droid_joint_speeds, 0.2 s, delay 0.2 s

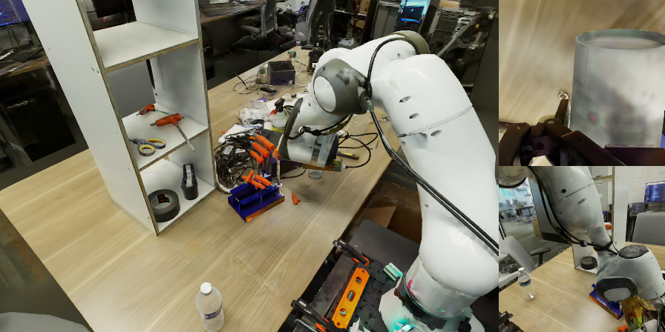R joints -12 46 -18 -119 45 185 -9, 493 -405 99, 19 -37 -91, 85 52 -4, 76. Camera 99 461 855, 50 -58 -65, -75 -66 0

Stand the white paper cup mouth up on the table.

[0.72, 0.14, -0.41, -0.28, 0.20, -0.02, 0.59, 0.06]
